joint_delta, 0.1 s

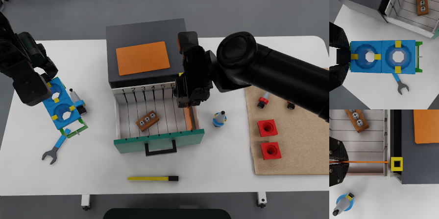R joints -88 -25 98 -77 -155 41 -66, 494 -66 128, 12 1 -99, 12 -99 0, 3. L joints -115 59 -113 -95 -6 -22 -78, 507 311 273, 17 11 -98, -53 85 0, 26. Camera 174 -3 850, 39 1 -92, 0 -100 -1

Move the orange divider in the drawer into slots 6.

R475490489482466506470497 L500500500500500500500474
